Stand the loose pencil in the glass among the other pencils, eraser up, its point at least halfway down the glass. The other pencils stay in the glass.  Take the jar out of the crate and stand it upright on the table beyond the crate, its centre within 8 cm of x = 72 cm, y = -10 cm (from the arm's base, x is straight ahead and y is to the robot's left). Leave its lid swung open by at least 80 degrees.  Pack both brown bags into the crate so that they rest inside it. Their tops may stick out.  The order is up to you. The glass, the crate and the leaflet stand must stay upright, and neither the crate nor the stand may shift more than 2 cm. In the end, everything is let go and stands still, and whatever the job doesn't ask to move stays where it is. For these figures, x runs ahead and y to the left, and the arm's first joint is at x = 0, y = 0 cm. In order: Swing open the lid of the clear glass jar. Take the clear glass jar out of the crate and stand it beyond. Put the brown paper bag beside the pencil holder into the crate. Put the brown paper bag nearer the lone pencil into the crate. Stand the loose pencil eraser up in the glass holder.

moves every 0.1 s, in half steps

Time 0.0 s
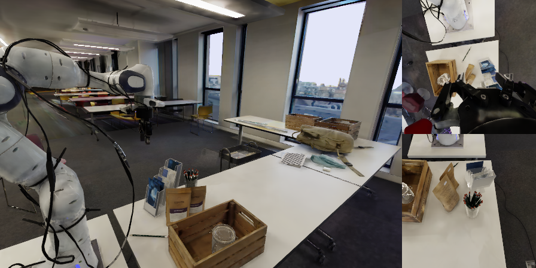C515 R437575466499599487452511587088e364510381

R542520476503518501488
R584542449503538501488
R622560427505554501489
R643572415505562501500
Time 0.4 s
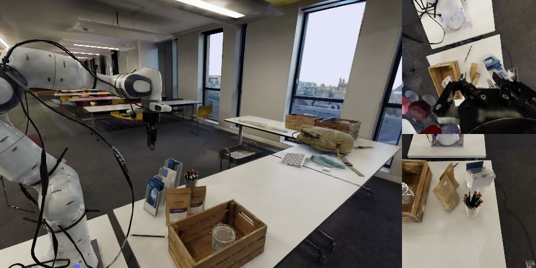C515 R448580460496599489467509594076e365510383

R648574412505564501500
R646574416503566501500
R644572417503566501500
R642570418503566501500
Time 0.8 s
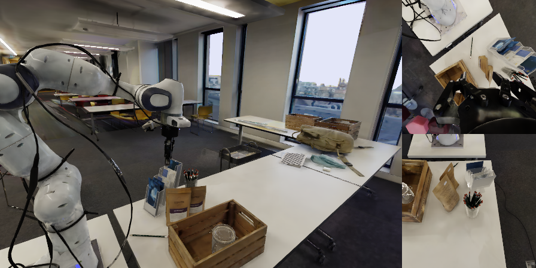C515 R469591446492600495499505600076e373507388

R645570419503566501500
R647570418503564501500
R648566420501564502500
R651564422501566502500
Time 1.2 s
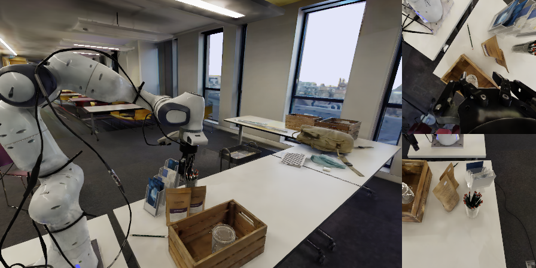C515 R489602433490600500532503595076e386506393

R654564423501566502500
R657566423504566502500
R653572428505564504500
R648576433506562503500
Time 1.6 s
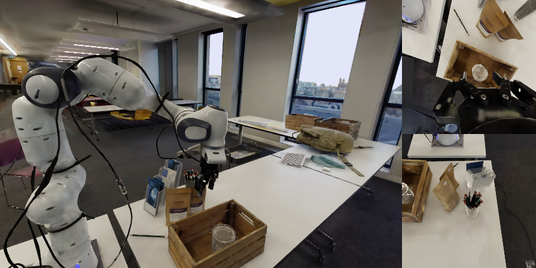C515 R509612420491600504560502580076e403508396

R637588442506558503500
R628598449506556503500
R607606461506546503500
R590612469506540503500
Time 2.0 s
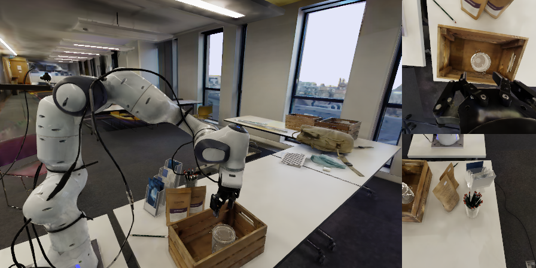C515 R525626411491599509578501563076e420513398

R570602481505530501500
R553588488504522500500
R536562495504514500500
R526538501504510500500
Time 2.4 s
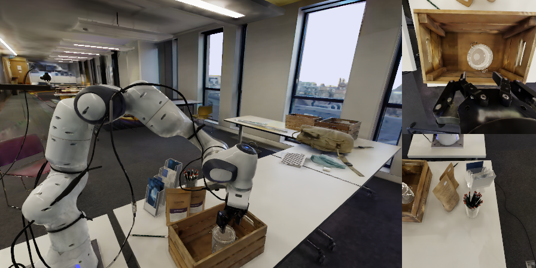C515 R531641409491599510583502555076e431518399

R520516502503508498500
R515502503503506498500
R513496502503506498500
R511496503
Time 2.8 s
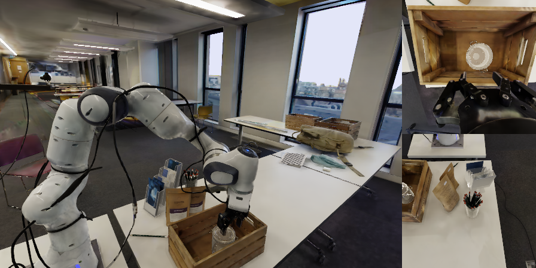C515 R532642409492599510584501555076e432519399

R511496503
R510496501
R507498500
R506500499
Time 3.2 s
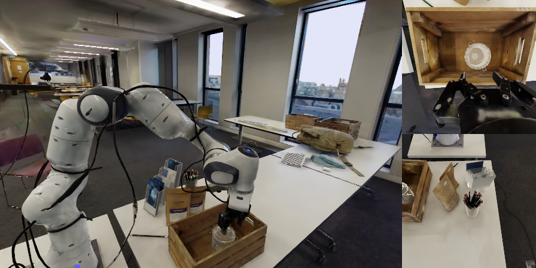C515 R532641409492599512585500553076e432519399

hold
hold
hold
hold
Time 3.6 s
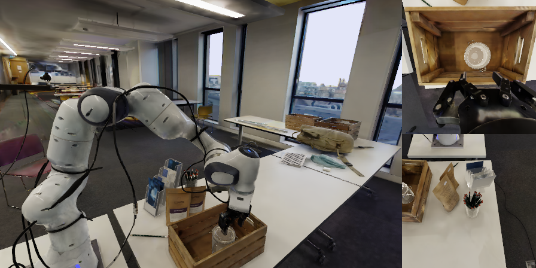C515 R533642409492599512585500553076e433519399

hold
hold
hold
R496524509500498500512
R493548516500498500512
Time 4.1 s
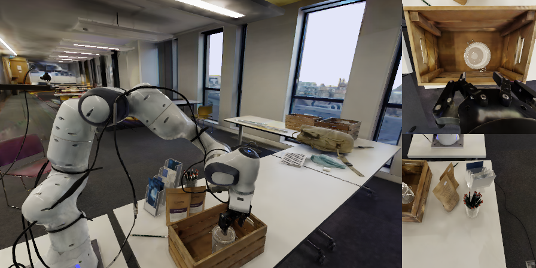C515 R533643409493599512585500553082e434520399

R492566518500498500510
R489576518
R486568512
R487558510
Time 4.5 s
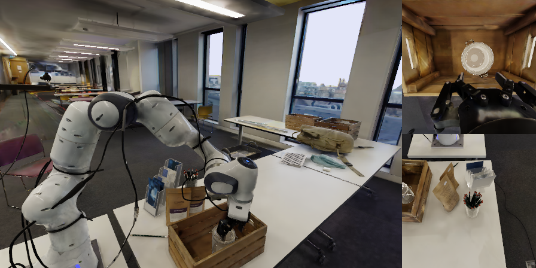C515 R533653411492599512585500552088e438523400

R486540508
R485528511
R484516512
R481508515
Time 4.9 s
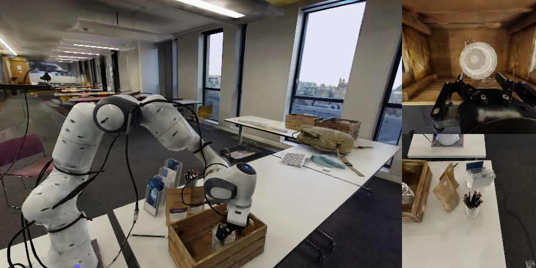C515 R533658412492599512585501552088e440525401

R479504516
R478500515
R480500514
R479498512
